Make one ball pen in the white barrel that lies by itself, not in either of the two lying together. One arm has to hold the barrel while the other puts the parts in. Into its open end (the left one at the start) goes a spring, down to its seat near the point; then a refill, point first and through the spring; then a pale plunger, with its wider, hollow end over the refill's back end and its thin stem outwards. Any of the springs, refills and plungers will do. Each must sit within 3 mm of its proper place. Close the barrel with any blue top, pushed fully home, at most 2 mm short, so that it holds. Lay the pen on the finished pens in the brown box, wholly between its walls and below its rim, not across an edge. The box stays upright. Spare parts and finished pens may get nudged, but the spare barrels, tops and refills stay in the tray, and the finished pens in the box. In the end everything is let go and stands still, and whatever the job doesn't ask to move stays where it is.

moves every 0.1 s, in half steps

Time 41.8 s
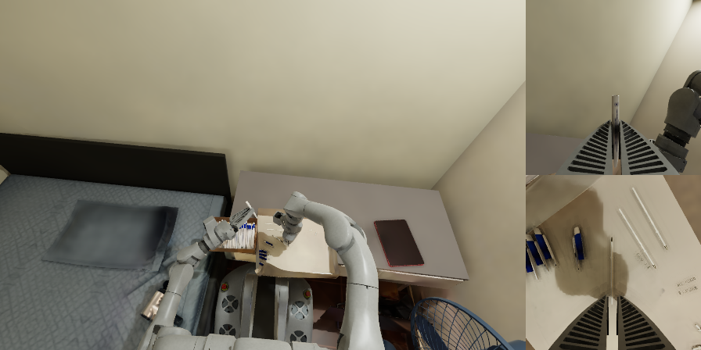C551 R539821393500600501557499582012e574691338 L495764410578480559545451425009e408762278

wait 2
R502504498
R500506498
R498508500
R498508500
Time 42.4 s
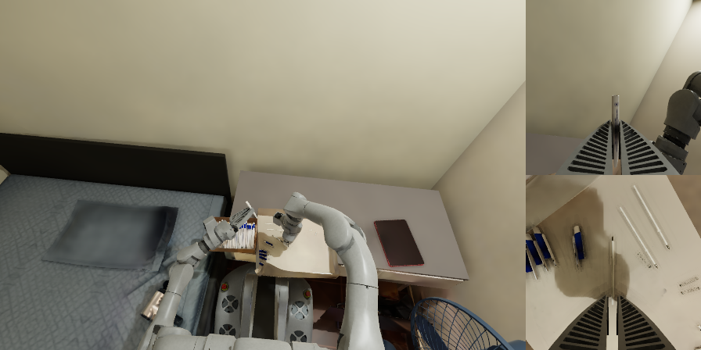C551 R539823393500600501558499582012e574692338 L495764410578480559545451425009e408762278

R496506500
R496506502
R496506502
R498506500
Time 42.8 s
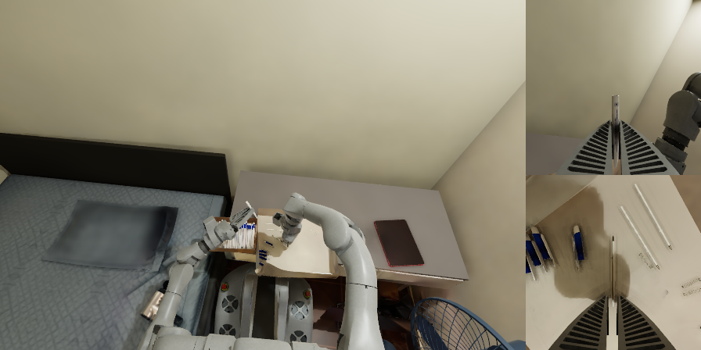C551 R538824393500600501558499582012e573693338 L495764410578480559545451425009e408762278

R498506502
R498506502
R498506502
R498504502
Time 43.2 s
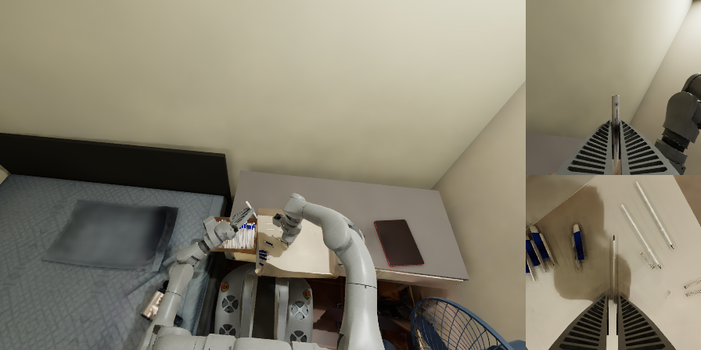C551 R538824392500600500558500582012e573694338 L495764410578480559545451425009e408762278

R498502504
R498500504
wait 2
R500502502500500500494
R500506502500500500494
R500506500
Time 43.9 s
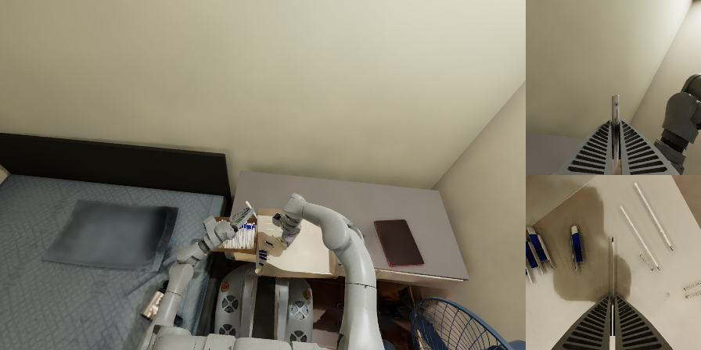C551 R538825393500600501558499582003e573694338 L495764410578480559545451425009e408762278

hold
hold
hold
hold
R500502498500500500496
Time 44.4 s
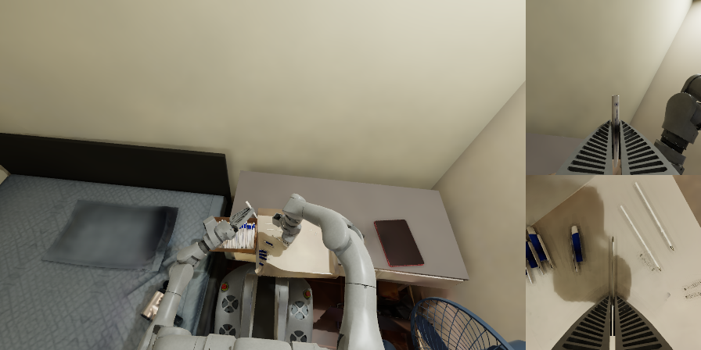C551 R538825393500600501558499582002e573694338 L495764410578480559545451425009e408762278

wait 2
R500500500
hold
R500492498500496500499
R500484498500492502499
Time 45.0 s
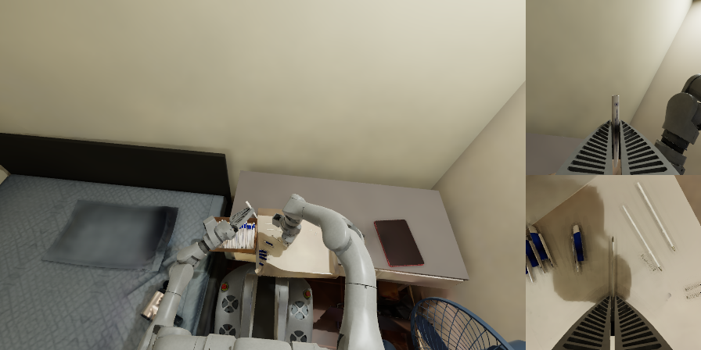C551 R538825392500600501556499583001e573694338 L495764410578480559545451425009e408762278

R500486500500494502499
R500490506
R500496502
R500496502
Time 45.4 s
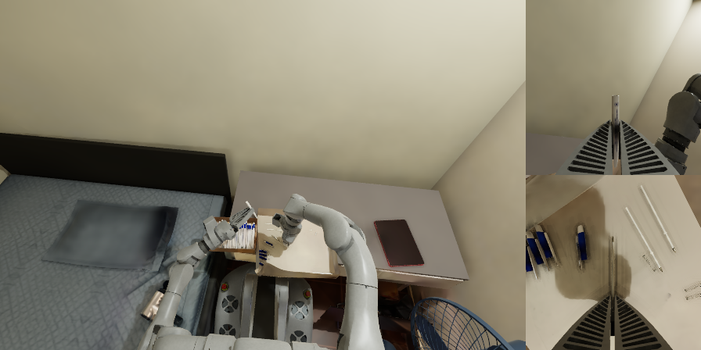C551 R538824392499600501555500584001e574692338 L495764410578480559545451425009e408762278

R500496504
R500496504
R500496502
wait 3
R496482500502484504499
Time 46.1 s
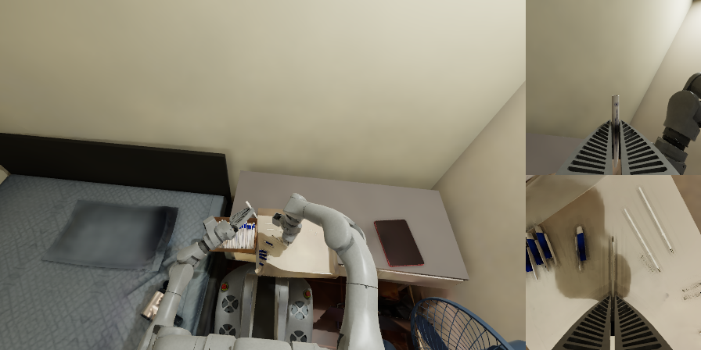C551 R538823393499600501553499585001e575691338 L495764410578480559545451425009e408762278

R490464503505468508499
R485454507507464512499
R483452509507464512499
R481452509509462511499
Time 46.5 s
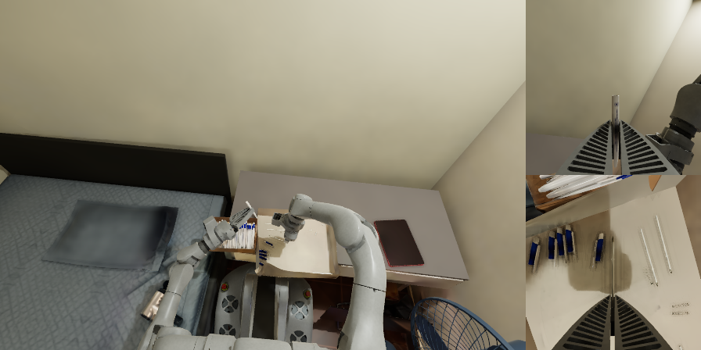C551 R535815394492600505529498596001e580682336 L495764410578480559545451425009e408762278

R477452510509462511499
R477452510509464509499
R477452510511464509499
R475454510511464509499
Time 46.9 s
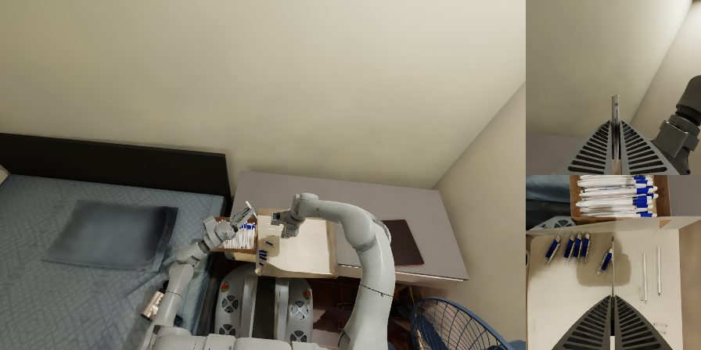C551 R531806396484598508503492600001e585675333 L495764410578480559545451425009e408762278

R475454510511464509499
R475456510513464509499
R475456508513464509499
R473456508513464509499
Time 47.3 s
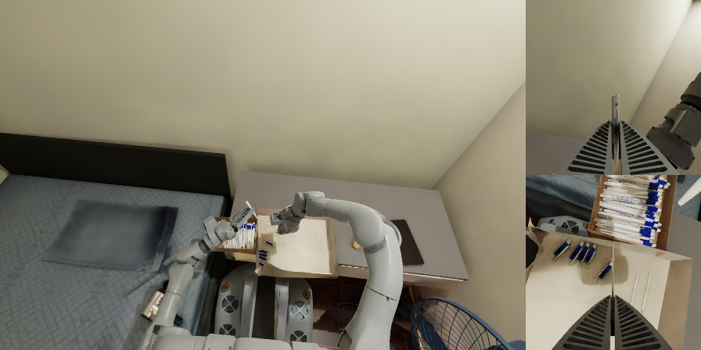C551 R526798399476596512478483596001e589670330 L495764410578480559545451425009e408762278

R473456510515464509499
R473456508515464507499
R473456510517464507499
R473456510517464507499
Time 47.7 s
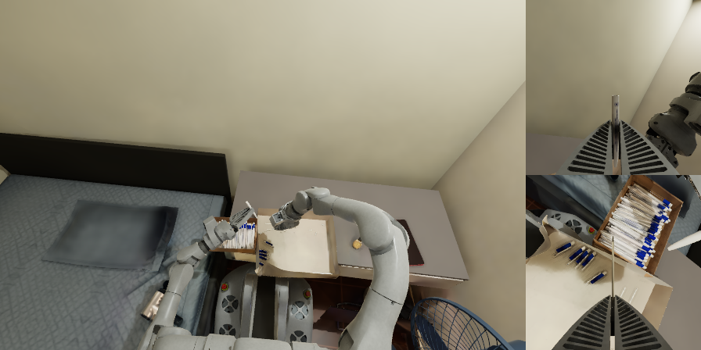C551 R521790400469594514454472584001e592667328 L495764410578480559545451425009e408762278

R473458510517466507499
R471456514519466507499
R471456516519466507499
R471456514521466506499
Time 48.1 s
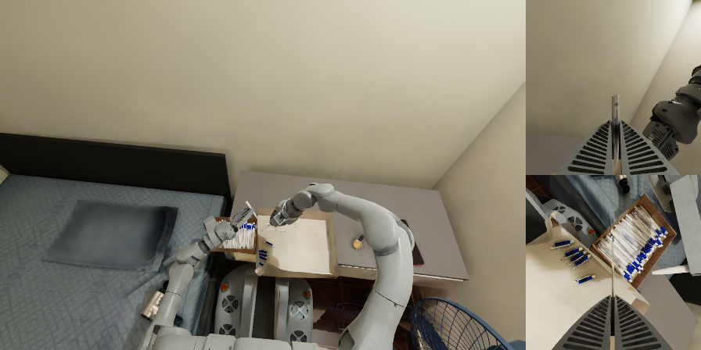C551 R515782403462591517436460566001e593666327 L495764410578480559545451425009e408762278

R471456514521466506499
R469454512521466506499
R467454515521468506499
R467454515523468506499
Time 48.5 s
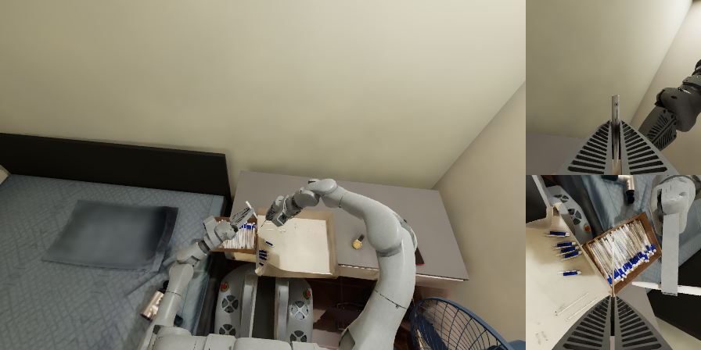C551 R510774405455587520424450542001e594665326 L495764410578480559545451425009e408762278

R467454515523468506499
R467454513522468504499
R467454513524468504499
R467454513524470504499
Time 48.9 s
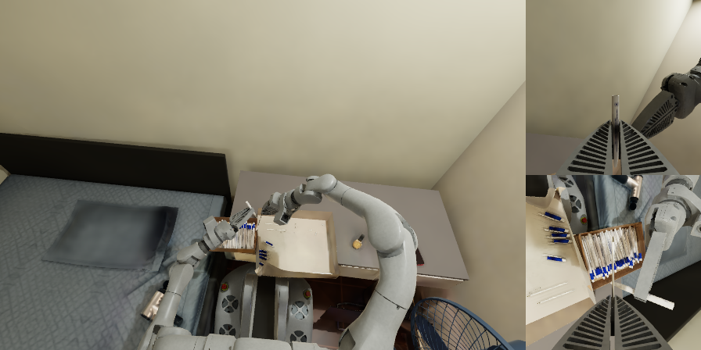C551 R504766408448582523418444515001e594664326 L495764410578480559545451425009e408762278

R467454513524470504499
R467454513526470504499
R469456512526470504499
R467456511526472504499
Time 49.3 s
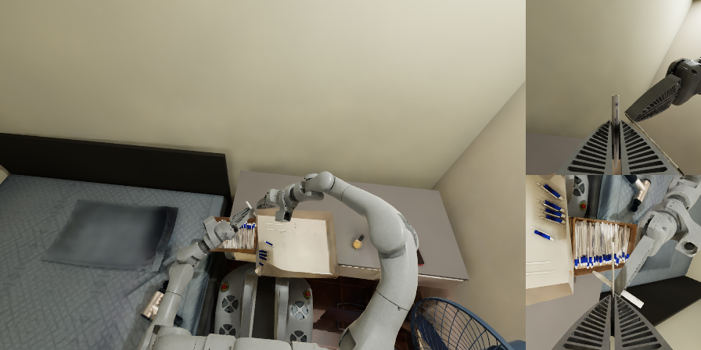C551 R498758410442577526419443486001e594663325 L495764410578480559545451425009e408762278

R467456513526472504499
R467454515528472502499
R467454517528474502499
R465454517528474504499
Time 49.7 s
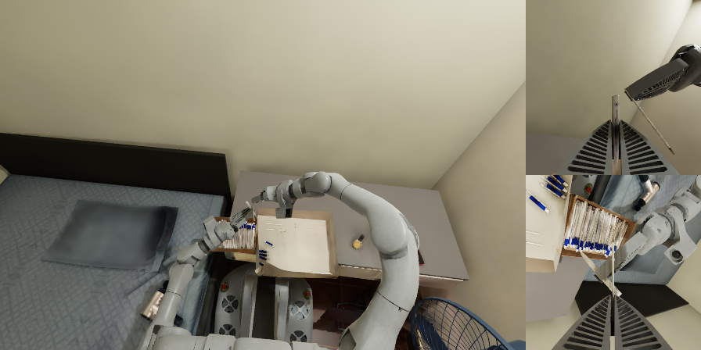C551 R493750413436572528425448459001e593662325 L495764410578480559545451425009e408762278

R465456515530474504499
R465456515530474502499
R463454513530474502499
R463454515532474502499
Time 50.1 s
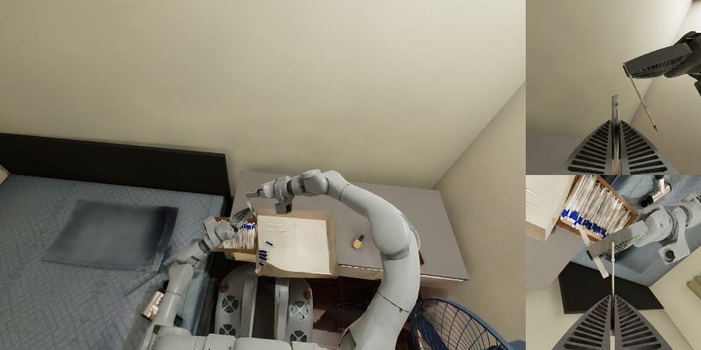C551 R487742416431566530434460436001e593661325 L495764410578480559545451425009e408762278

R463456513532476502499
R461456513532476502499
R461454513532476502499
R461458513534476501499
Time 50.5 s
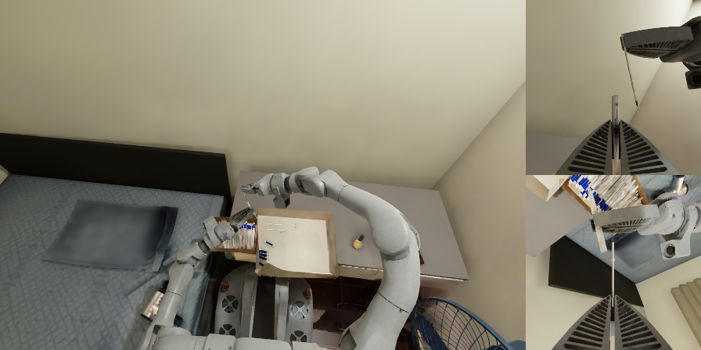C551 R481735419426559533446477419001e593660324 L495764410578480559545451425009e408762278

R463460513534476501499
R471472508526482500499
R480488506520488500499
R490498501510492501499
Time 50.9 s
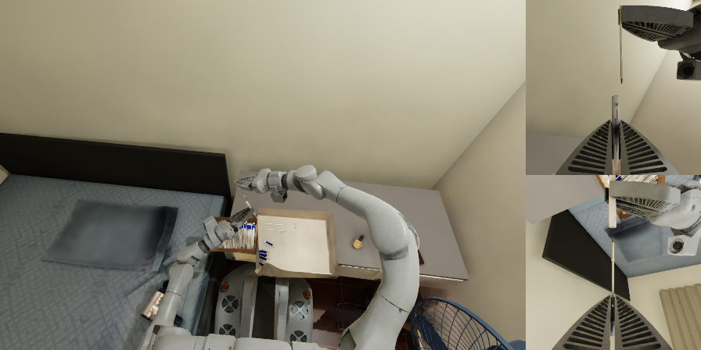C551 R476729420422553534456493411001e592660325 L495764410578480559545451425009e408762278

R496502498
hold
hold
hold
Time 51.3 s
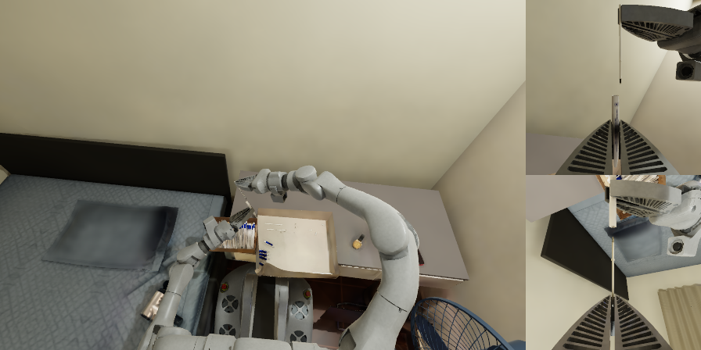C551 R476729420422553534457493410001e593661325 L495764410578480559545451425009e408762278

hold
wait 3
R498508500502500502499
R498518502502500504499
R504528498
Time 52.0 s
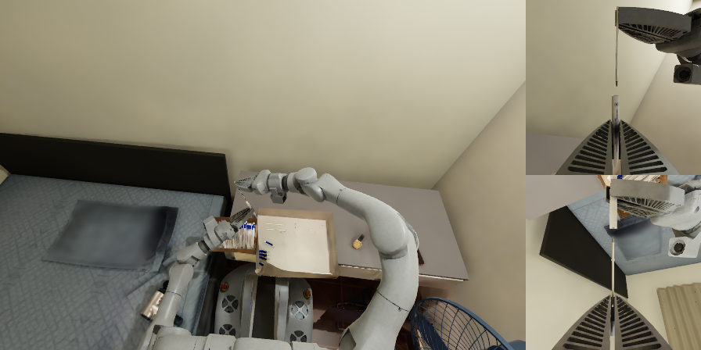C551 R475731420421551534457493410001e593662325 L495764410578480559545451425009e408762278

R510528493
R511526491
R513526491
R513526491
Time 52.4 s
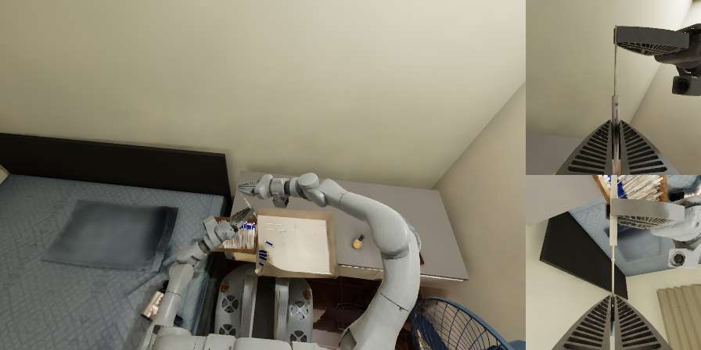C551 R478737419421551534457493410001e596664325 L495764410578480559545451425009e408762278

R511526491
R511524491
R512522493
R510520493
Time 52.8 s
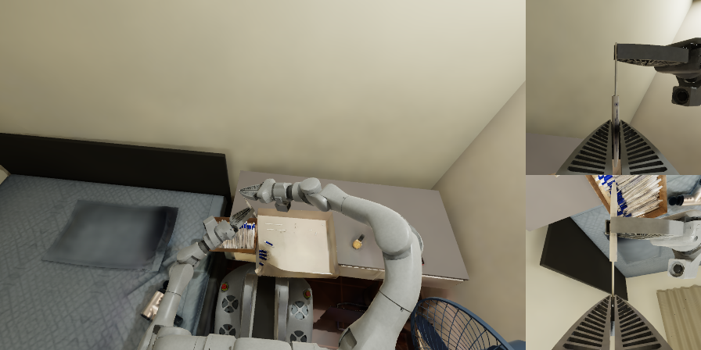C551 R480741417421551534457493410001e598665324 L495764410578480559545451425009e408762278

R508520493
R508518493
R506512496
R506512498
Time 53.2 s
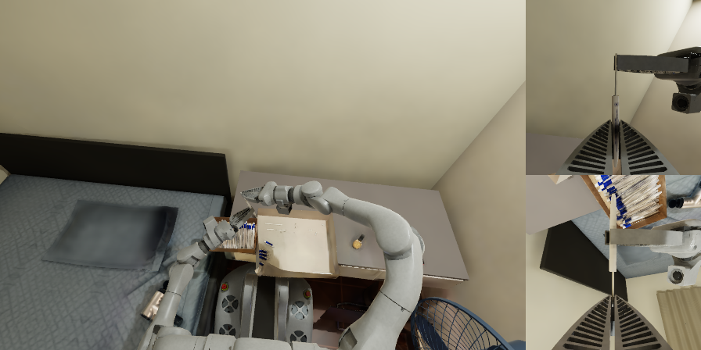C551 R482744416421551534457493410001e599666324 L495764410578480559545451425009e408762278

R506512498
R506514496
R504512496
R504510498
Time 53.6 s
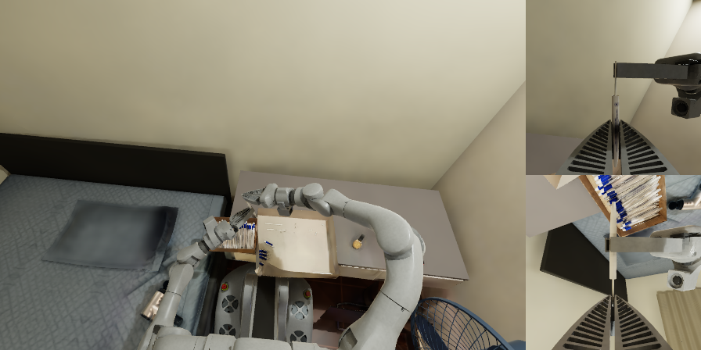C551 R483746415421551534457493410001e600667324 L495764410578480559545451425009e408762278

R504508498
R504508498
R504508498
R504508498
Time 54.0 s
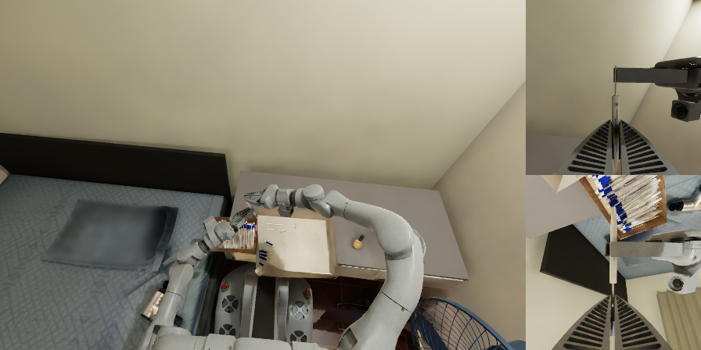C551 R484748415421551534457493410001e600668324 L495764410578480559545451425009e408762278

R504508498
R502506498
R502506498
R502506498
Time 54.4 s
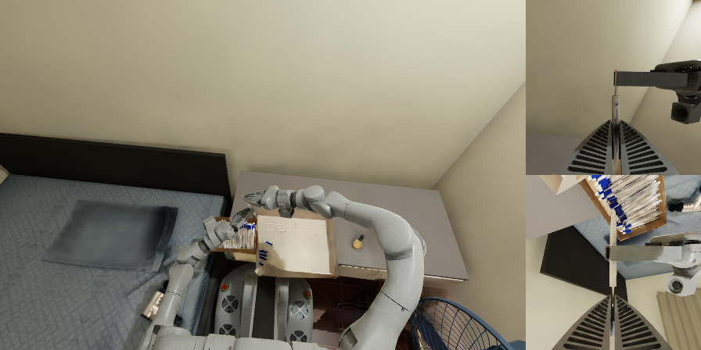C551 R484749415421551534457493410001e600668323 L495764410578480559545451425009e408762278

R504508498
R504508500
R502508500
R502506498
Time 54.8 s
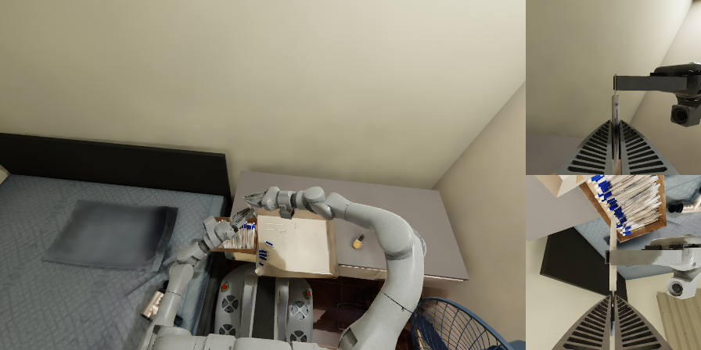C551 R485750414421551534457493410001e601669323 L495764410578480559545451425009e408762278

R504506498
R502504500
hold
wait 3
R500500500500502500514
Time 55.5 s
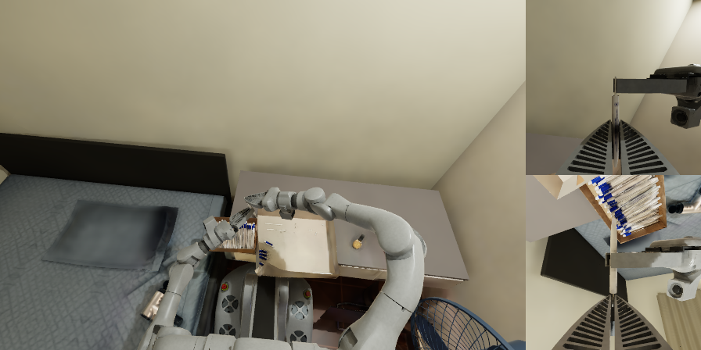C551 R485751414421551534457493410002e601669323 L495764410578480559545451425009e408762278

R500500500500502500512
R498498500500500500509
R500498500
hold
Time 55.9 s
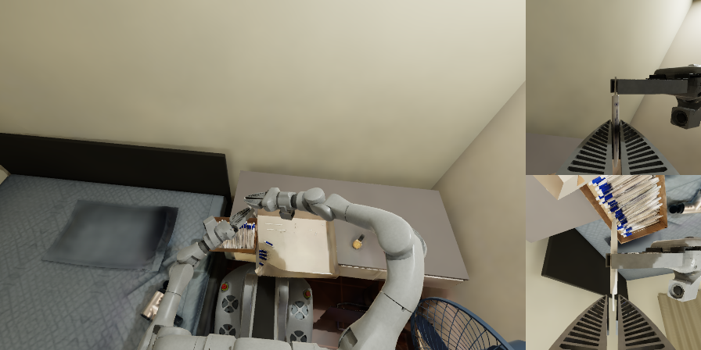C551 R485751414421551534457493410011e602668323 L495764410578480559545451425009e408762278

hold
R523480488
R546462478
R558450478
R560452475
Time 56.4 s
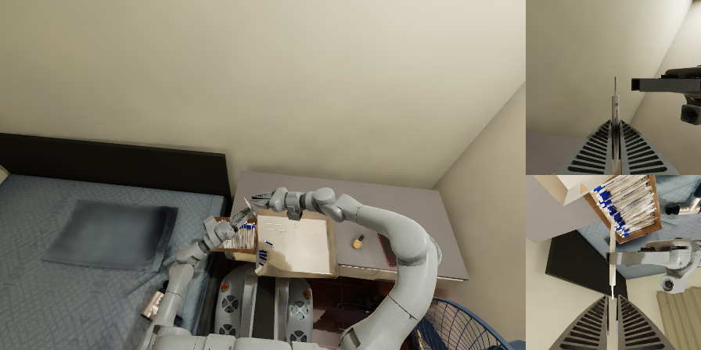C551 R494745410421551534457493410011e606664317 L495764410578480559545451425009e408762278

R537470485
R512486497
hold
hold
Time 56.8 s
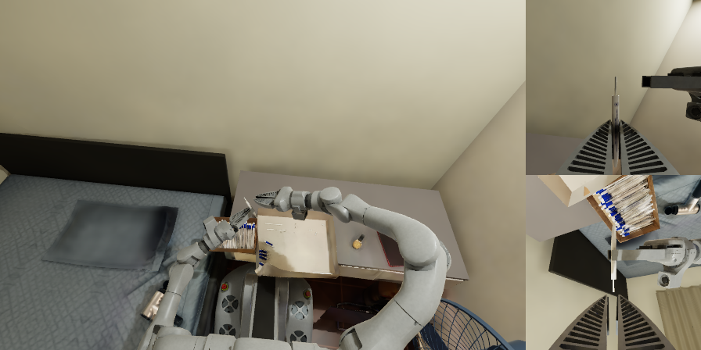C551 R497742409421550534456493410011e609662314 L495764410578480559545451425009e408762278

hold
hold
hold
hold
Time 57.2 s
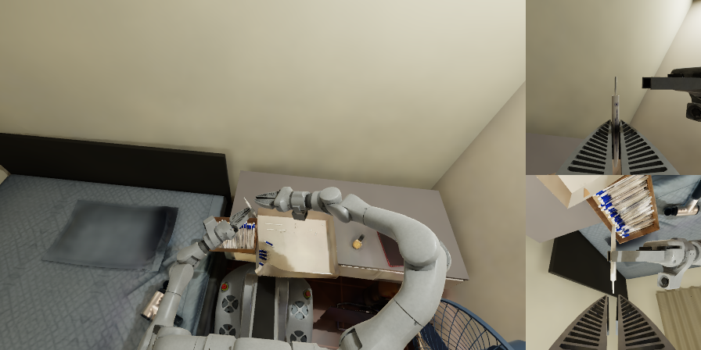C551 R497742409421551534457493410011e609662314 L495764410578480559545451425009e408762278

hold
hold
R490502505
R481506509
R475512510
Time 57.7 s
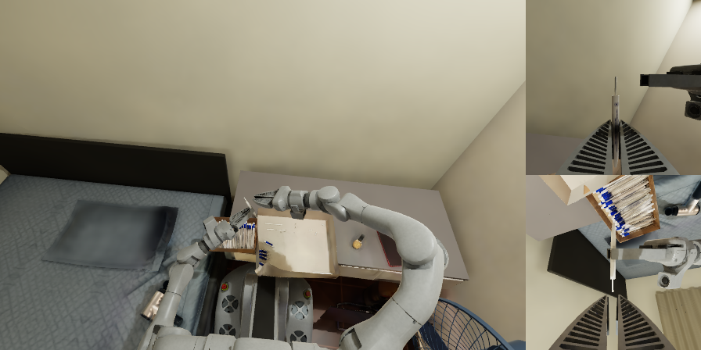C551 R495742410421551534457494410011e607662315 L495764410578480559545451425009e408762278

R477514512
R479512512
R481510511
R483510509
